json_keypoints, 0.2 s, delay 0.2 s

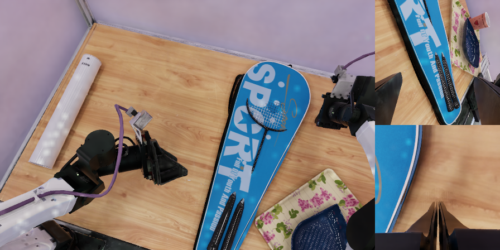R 556 -316 36, 54 9 -84, 15 -99 -1, 0. L 270 69 144, 50 -83 -23, -39 -45 80, 86. Camera 145 6 745, 36 10 -93, 28 -96 0
{"right": {"points": [491.6, -327.3, 136.6, 554.6, -306.4, 36.1, 557.5, -326.2, 35.8]}, "left": {"points": [209.6, 169.2, 171.9, 249.4, 45.2, 186.6, 290.2, 93.1, 101.9]}}

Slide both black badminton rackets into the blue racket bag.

{"right": {"points": [492.0, -327.7, 140.1, 555.9, -306.8, 40.3, 559.0, -326.6, 40.1]}, "left": {"points": [208.9, 169.2, 170.4, 248.7, 44.8, 184.4, 289.0, 93.8, 98.7]}}
